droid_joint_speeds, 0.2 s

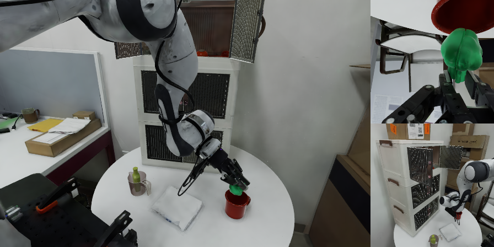R joints -11 62 -2 -92 -84 125 147, 591 -297 159, -1 -84 -54, 100 1 -4, 25. Camera 24 -371 624, 79 47 -40, 51 -86 2

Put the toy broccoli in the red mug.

[0.01, 0.27, -0.02, 0.24, -0.01, 0.02, 0.04, 1.00]
